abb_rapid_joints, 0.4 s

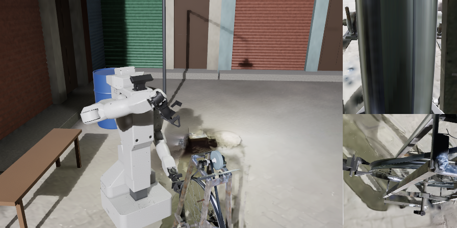R joints -104 -41 82 84 -40 -51 77, 636 -48 1163, 4 56 -83, 100 -7 0, 89. L joints -20 8 -14 -93 4 -7 -3, 496 119 527, 96 -20 -20, -21 -98 1, 41. Torso joints -483. Base. Head 0 41. Camera 2042 -988 1840, -79 51 -34, 55 84 0
T_ROB_R: MoveAbsJ [-103.6,-40.7,81.6,84.2,-40.0,-50.8,76.7], vmax, fine, tool0;
T_ROB_R: g_MoveTo 89.4;
T_ROB_L: MoveAbsJ [-19.6,8.1,-13.8,-92.6,4.3,-6.6,-2.6], vmax, fine, tool0;
T_ROB_L: g_MoveTo 41.2;
Set_torso [-482.7];
Set_base [0.0,0.0,0.0];
Set_head [0.0,40.9];

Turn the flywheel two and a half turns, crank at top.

T_ROB_R: g_MoveTo 90.0;
T_ROB_L: MoveAbsJ [-18.5,8.4,-13.2,-103.9,5.3,16.4,-2.7], vmax, fine, tool0;
T_ROB_L: g_MoveTo 30.1;
